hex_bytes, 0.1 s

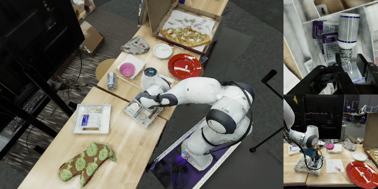R 28 1128 537, -4 100 -3, -82 -5 -57, 33. Camera 1169, 0 89 46, 100 0 0

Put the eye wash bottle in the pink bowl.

8077F88257FE7FD830A17
